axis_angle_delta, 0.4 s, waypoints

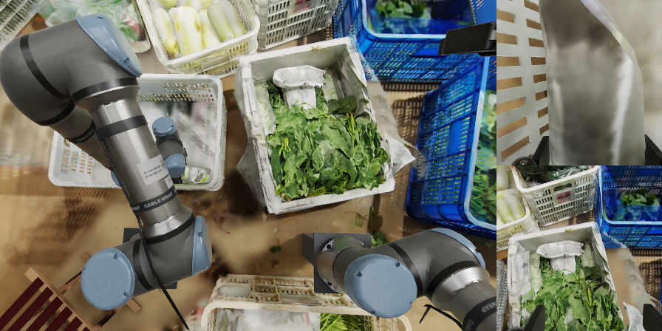R 382 -324 792, 47 2 -88, 2 -100 -1, 87. L 279 285 51, -39 3 -92, 92 -8 -39, 81. Camera 150 -14 1129, 16 2 -99, 2 -100 -1

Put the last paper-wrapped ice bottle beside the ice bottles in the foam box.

right position: 0.0 0.0 0.0; gripper: 8.7
left position: 4.3 -0.3 10.3; rotation: -0.11 -0.99 0.09 0.2; gripper: 5.0
